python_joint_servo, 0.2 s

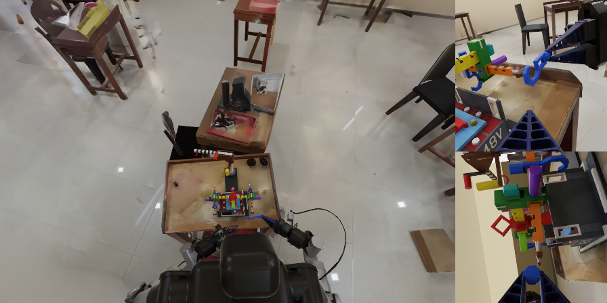R joints 13 -27 -2 -90 -128 62 -106, 314 -167 136, 65 75 -7, -12 2 -99, 15. L joints 4 42 -45 -110 160 15 -121, 271 -20 138, 50 -86 -9, -86 -50 -10, 0. Camera 51 19 1338, 50 -1 -87, -4 -100 -2
right.servo_j([0.226, -0.470, -0.041, -1.567, -2.231, 1.074, -1.857])
right.gripper.move(0.015)
left.servo_j([0.062, 0.730, -0.780, -1.927, 2.786, 0.267, -2.108])
left.gripper.move(0.000)

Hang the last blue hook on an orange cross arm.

right.servo_j([0.220, -0.444, -0.034, -1.556, -2.219, 1.064, -1.884])
right.gripper.move(0.000)
